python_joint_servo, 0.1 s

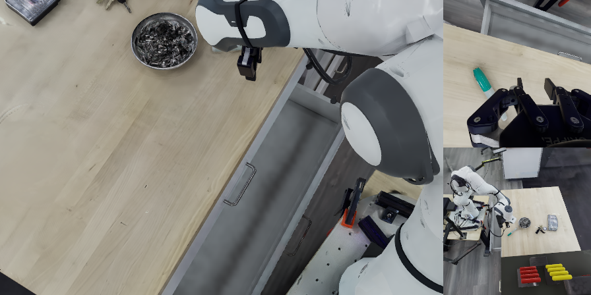R joints -16 12 -9 -127 4 129 -50, 456 -212 62, -15 7 -99, -36 92 12, 44. Camera 157 287 1057, 23 -30 -93, -79 -61 0
arm.servo_j([-0.275, 0.213, -0.166, -2.219, 0.062, 2.259, -0.867])
arm.gripper.move(0.044)

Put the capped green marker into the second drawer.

arm.servo_j([-0.288, 0.248, -0.160, -2.157, 0.031, 2.275, -0.996])
